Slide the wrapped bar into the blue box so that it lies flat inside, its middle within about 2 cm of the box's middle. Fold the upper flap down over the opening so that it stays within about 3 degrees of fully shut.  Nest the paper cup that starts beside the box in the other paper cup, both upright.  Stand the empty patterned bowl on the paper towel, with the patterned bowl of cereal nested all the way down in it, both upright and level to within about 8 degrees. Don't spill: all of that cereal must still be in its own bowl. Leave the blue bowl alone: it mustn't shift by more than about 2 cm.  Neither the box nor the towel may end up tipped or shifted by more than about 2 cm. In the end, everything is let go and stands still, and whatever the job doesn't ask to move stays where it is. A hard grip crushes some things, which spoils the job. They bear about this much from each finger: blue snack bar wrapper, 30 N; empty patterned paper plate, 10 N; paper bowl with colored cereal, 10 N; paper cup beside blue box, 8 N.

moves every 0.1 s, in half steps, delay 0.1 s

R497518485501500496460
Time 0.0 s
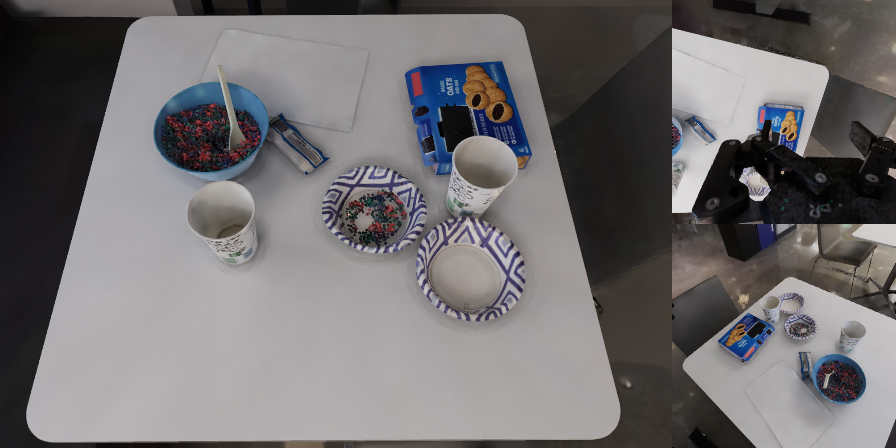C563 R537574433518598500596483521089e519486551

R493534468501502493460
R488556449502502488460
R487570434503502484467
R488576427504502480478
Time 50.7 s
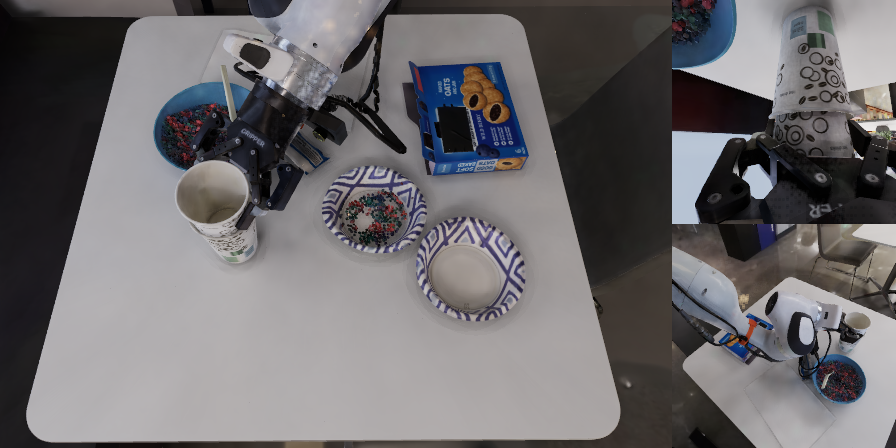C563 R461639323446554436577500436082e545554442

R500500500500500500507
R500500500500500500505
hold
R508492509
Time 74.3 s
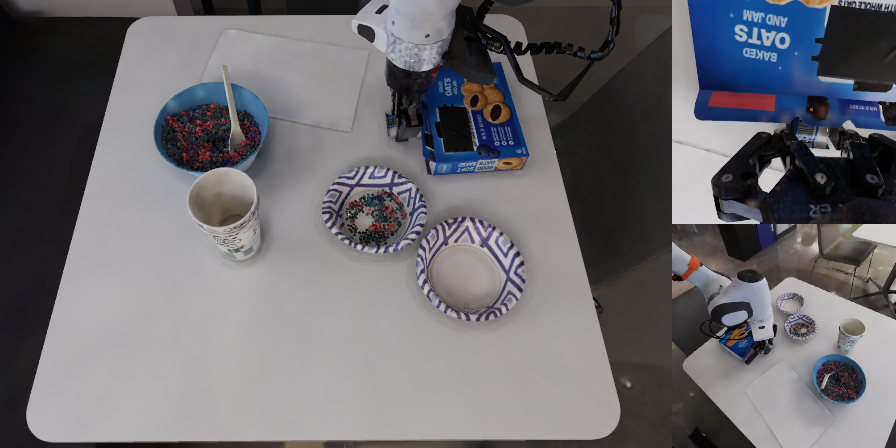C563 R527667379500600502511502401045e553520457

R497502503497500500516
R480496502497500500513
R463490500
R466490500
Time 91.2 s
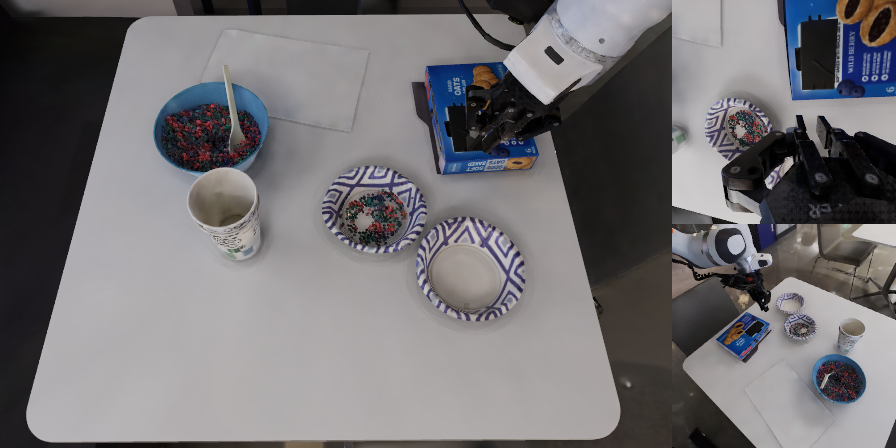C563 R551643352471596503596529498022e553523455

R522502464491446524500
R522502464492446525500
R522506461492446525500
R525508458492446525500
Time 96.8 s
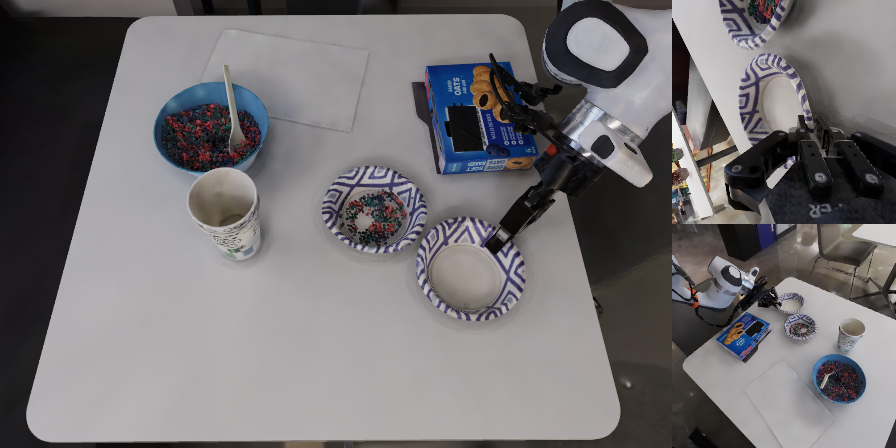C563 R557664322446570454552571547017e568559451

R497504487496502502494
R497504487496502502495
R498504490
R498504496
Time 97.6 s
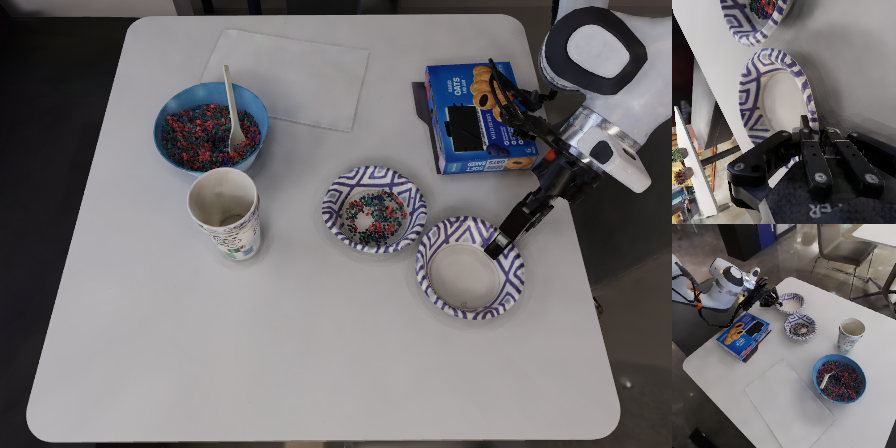C563 R557665320445569453552573545011e566561450

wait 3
R499498502
R499496502
R499490502
R499486502
R499476502
R499466502
R497454503
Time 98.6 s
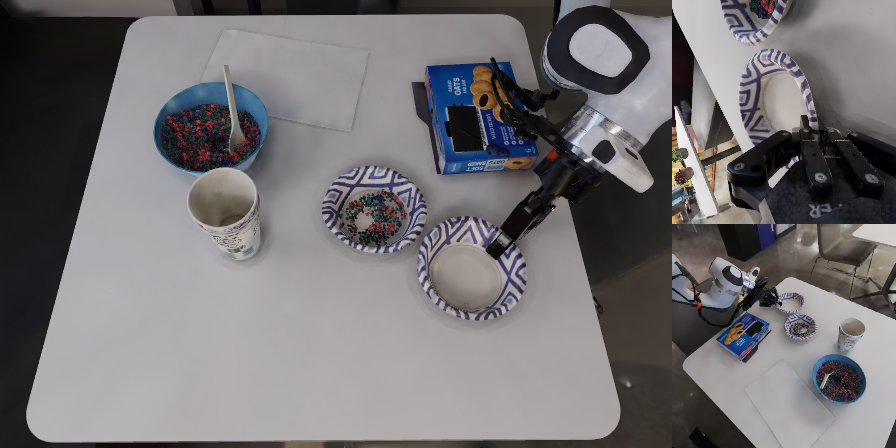C563 R557664320445569453552573545011e566561450

R495448506
R494458510
R494472513
R496484517
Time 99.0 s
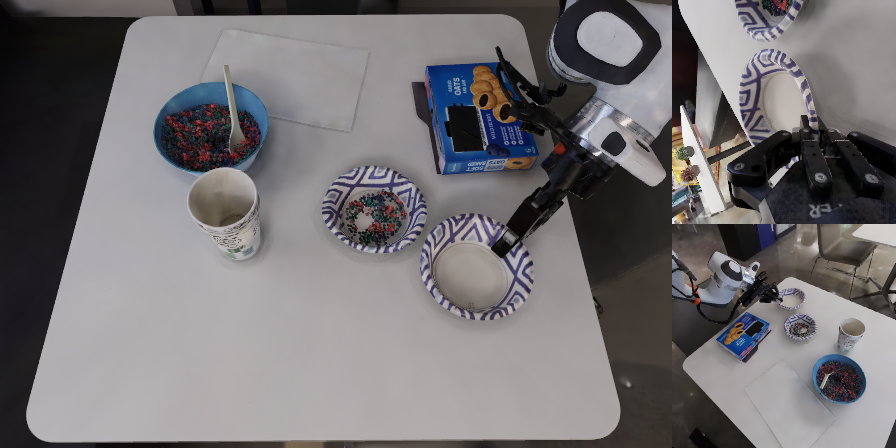C563 R557659318445568452553573543011e566558450

R497492519
R499494517
R500492518
R501492514
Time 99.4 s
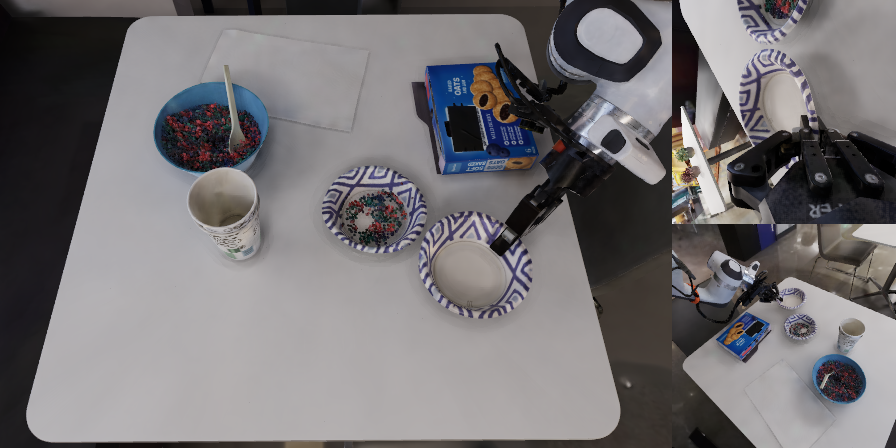C563 R557658319445568452553573544011e566556450

R499492510
R498494506
R496498502
hold
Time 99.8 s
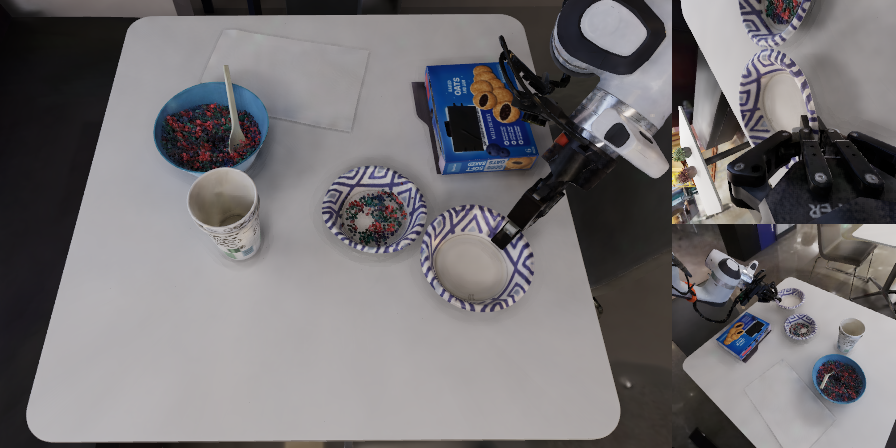C563 R557657321445569453552572545011e567554451

R498502496
R502502494
R502500494
R502500494
R502500494
R502500494
R502500494
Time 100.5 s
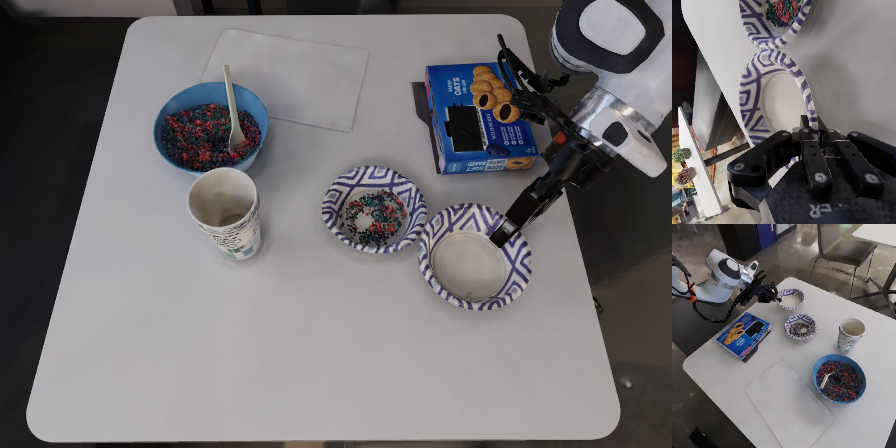C563 R557657321445569454552572546011e567553451

R502502494
R501502496
R501502496
R501502496
R492486509
R485470524
R469462550500504497500
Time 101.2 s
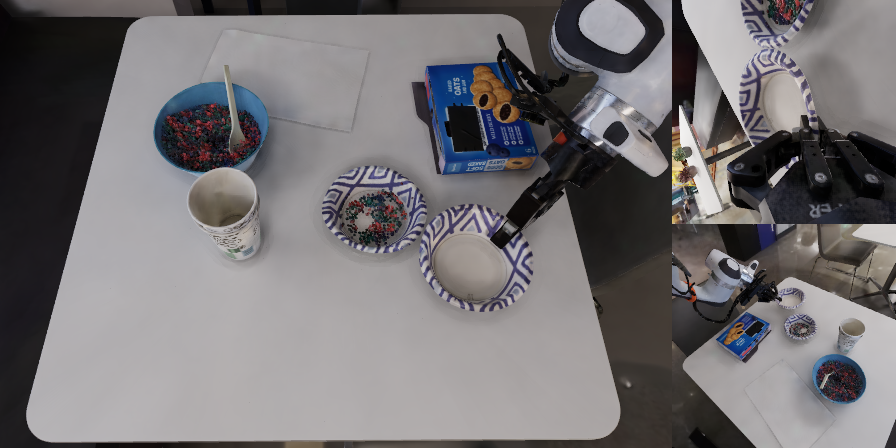C563 R556656321445569453552573545011e568553452

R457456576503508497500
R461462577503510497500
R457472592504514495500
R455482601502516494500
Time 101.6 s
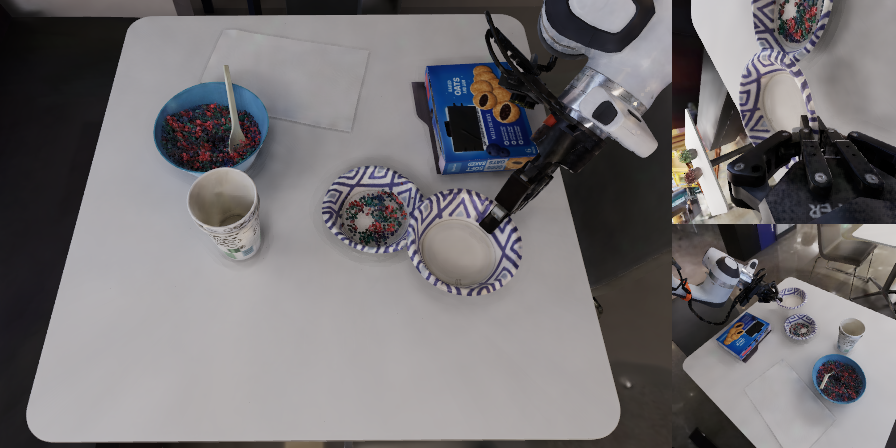C563 R551652325444568453552573544011e570545454

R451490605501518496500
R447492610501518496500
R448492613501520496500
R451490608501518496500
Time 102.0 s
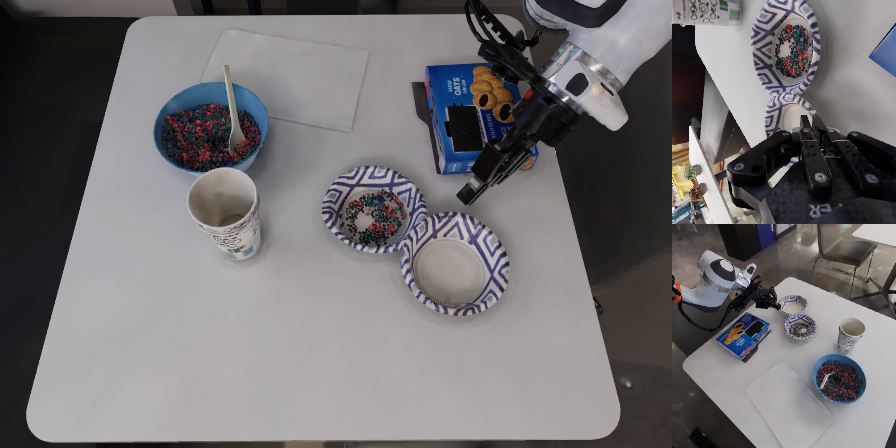C563 R544651337441569458556573540011e572538458

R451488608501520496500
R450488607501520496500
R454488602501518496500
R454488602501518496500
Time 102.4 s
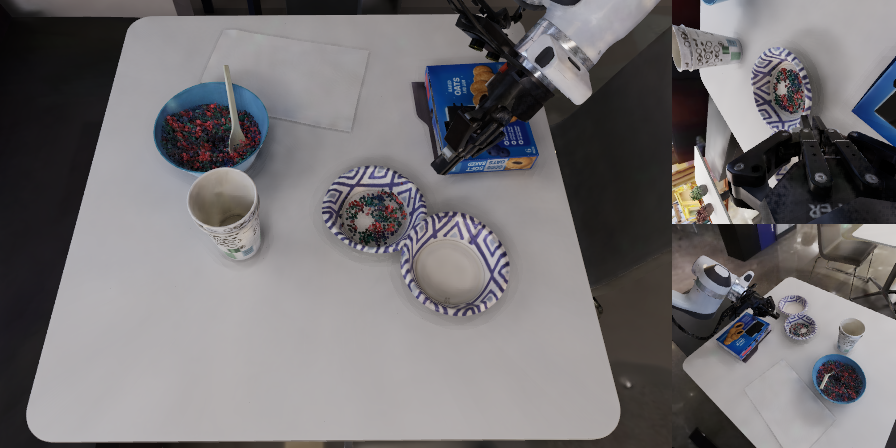C563 R536651349437569463559573536011e574531463

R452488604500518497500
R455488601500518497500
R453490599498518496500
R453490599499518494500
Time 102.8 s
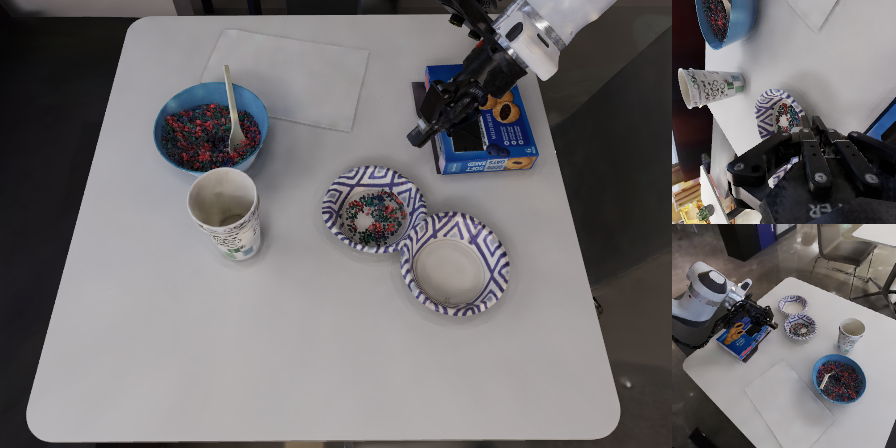C563 R528650361434568469561573531011e575526467

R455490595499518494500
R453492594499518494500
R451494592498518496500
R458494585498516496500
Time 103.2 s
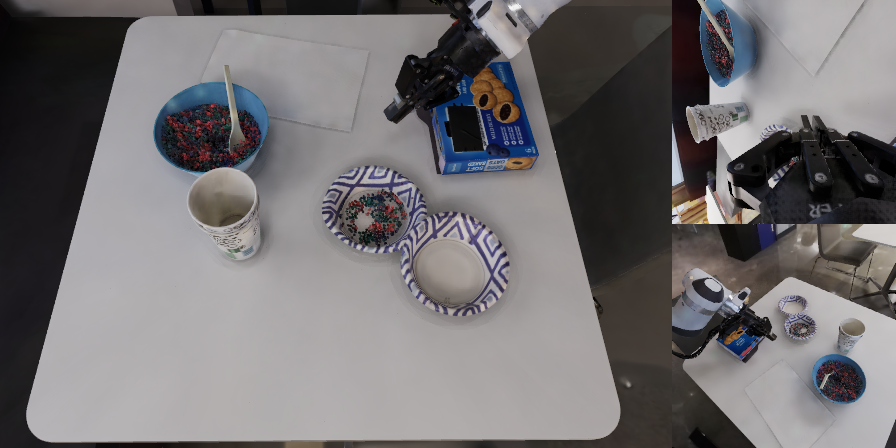C563 R520651373432569475564573525011e576523470

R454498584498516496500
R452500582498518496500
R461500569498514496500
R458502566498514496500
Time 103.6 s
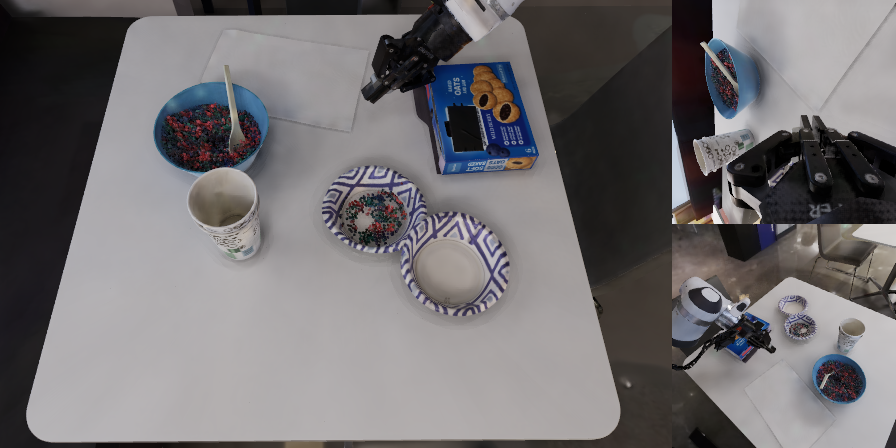C563 R512652384430568480565573520011e576521471

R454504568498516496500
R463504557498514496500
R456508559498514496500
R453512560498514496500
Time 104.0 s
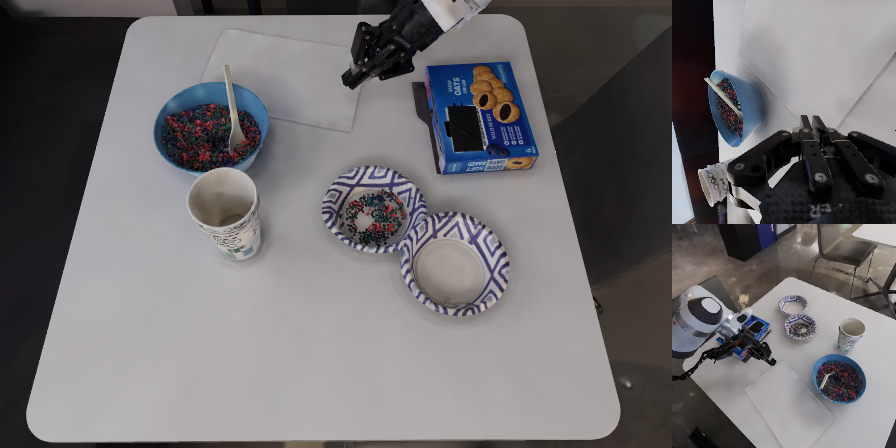C563 R504654393429569485567573516011e575520471

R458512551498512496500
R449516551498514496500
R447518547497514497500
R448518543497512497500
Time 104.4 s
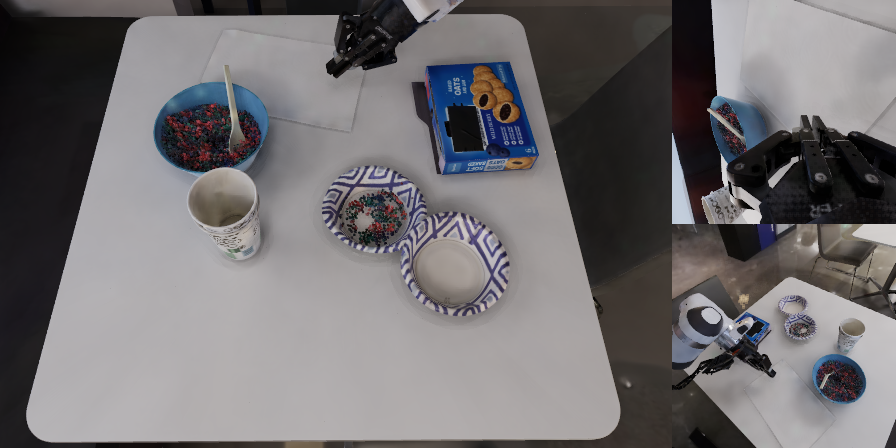C563 R497656401429569490568572512011e575520471

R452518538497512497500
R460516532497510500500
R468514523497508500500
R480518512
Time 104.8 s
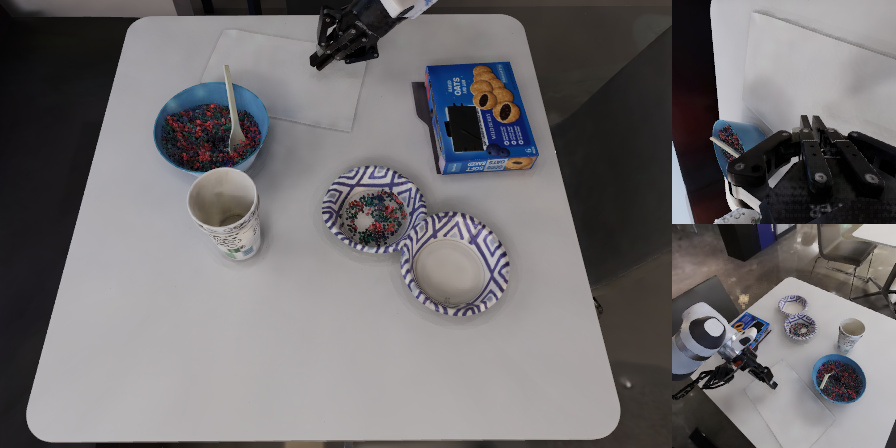C563 R491658408429570494569572508011e574522469

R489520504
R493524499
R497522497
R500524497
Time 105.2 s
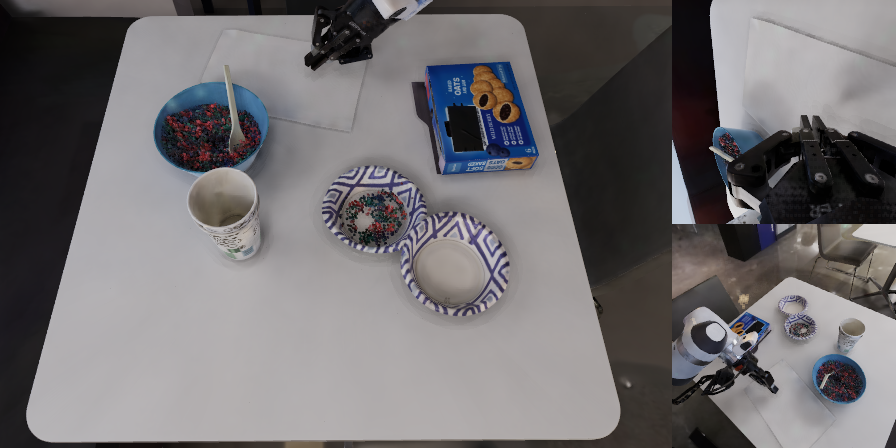C563 R489660409428569494569572507011e575524468

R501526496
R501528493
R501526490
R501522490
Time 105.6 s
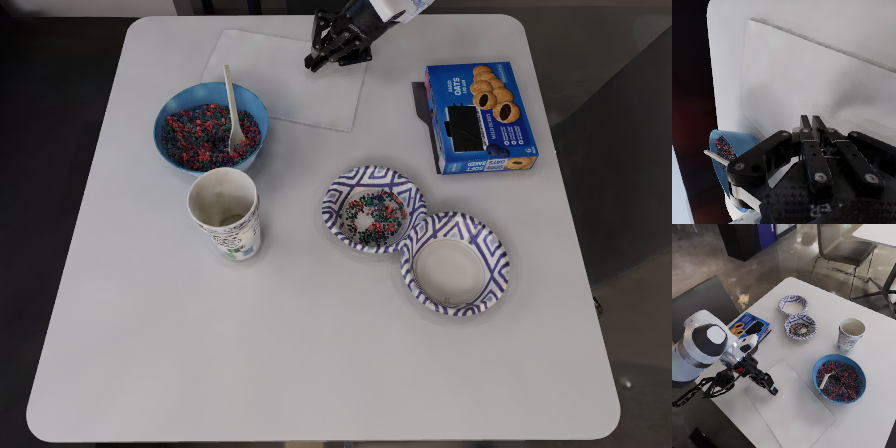C563 R489662410428569494569572507011e576526467

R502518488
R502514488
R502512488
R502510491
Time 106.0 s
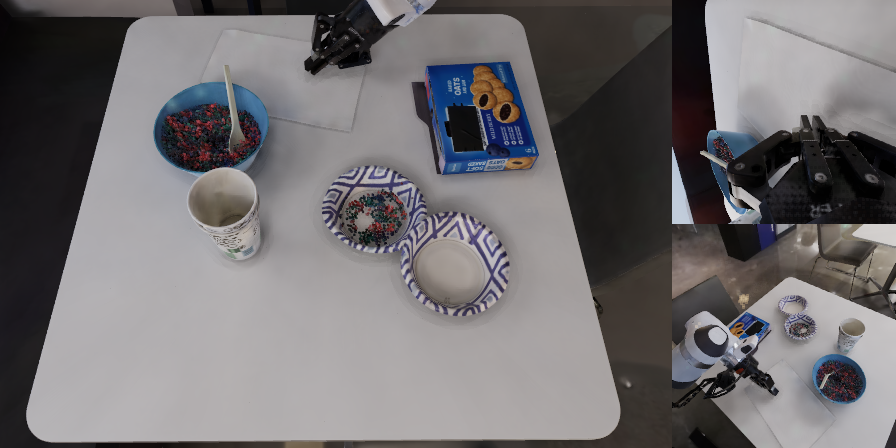C563 R488663410428569494569572507011e576527467

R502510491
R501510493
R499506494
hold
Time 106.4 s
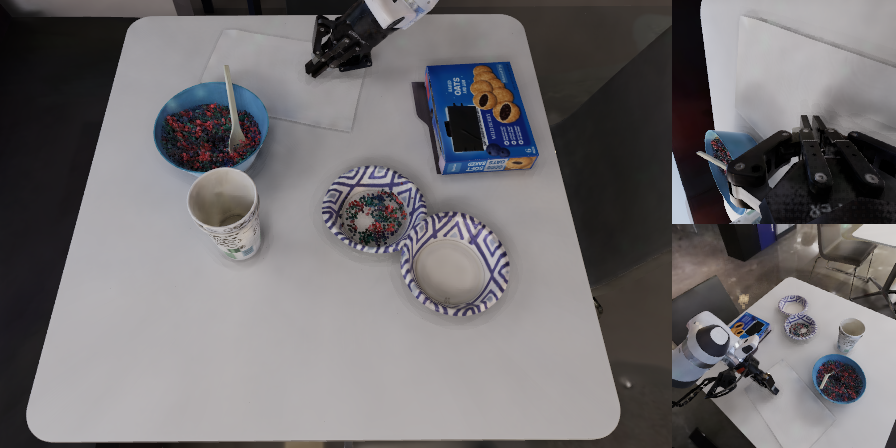C563 R489664409429570494570572506011e575527466

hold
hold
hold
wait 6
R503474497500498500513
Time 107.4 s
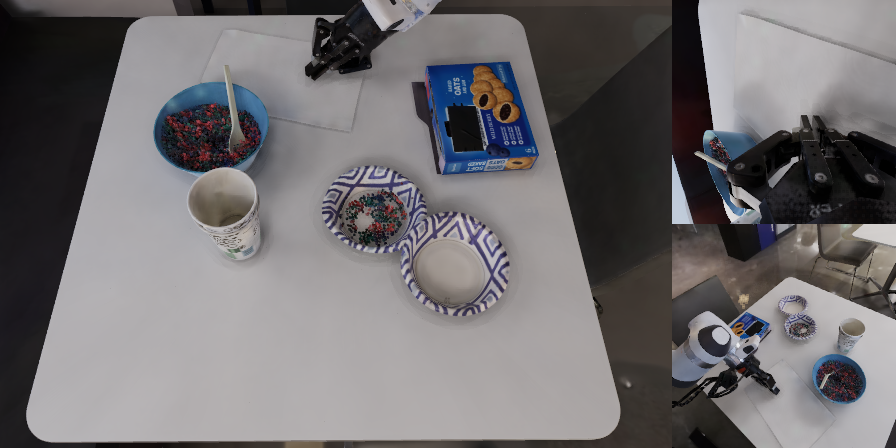C563 R489665408429570494570572506011e574527465

R505450491500496500513
R511416481501494498511
R521388475501492496500
R544382463504488493500
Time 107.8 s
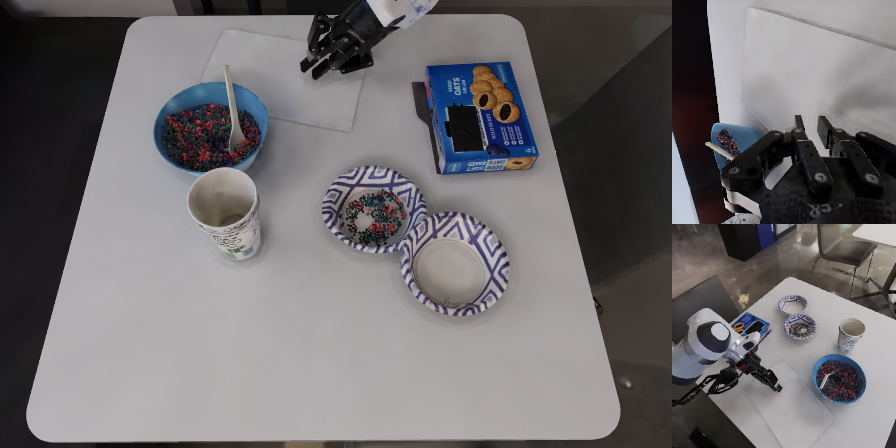C563 R488659405427568492568573506024e574525467

R564388457506484490500
R580420455507482488500
R584448453507482488500
R581468447508482491500
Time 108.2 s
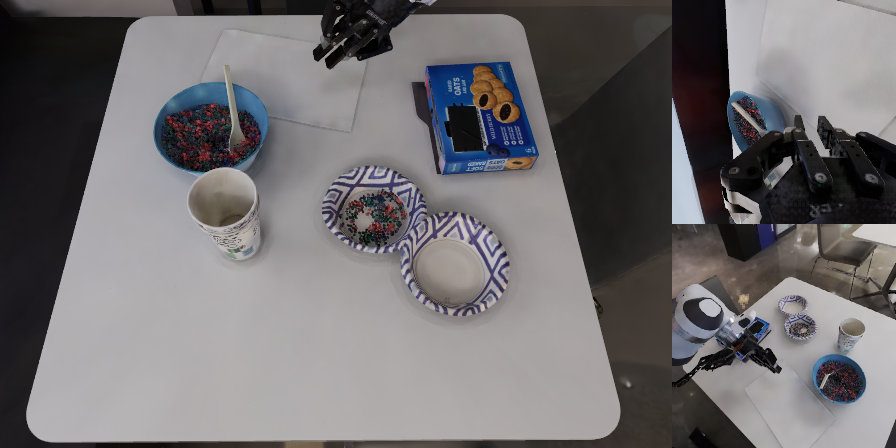C563 R496646397429570487569572511024e571513473

R556484461505486494500
R557490457507488495500
R559494451507486495500
R571494440506484492500
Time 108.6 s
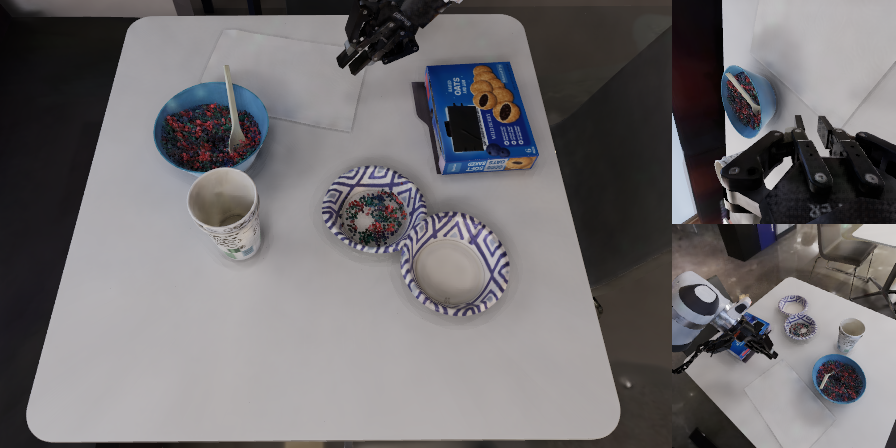C563 R505643390432571482569571516024e570511475

R555494452505488494500
R554494451506490492500
R556496448506490492500
R568498440508488491500
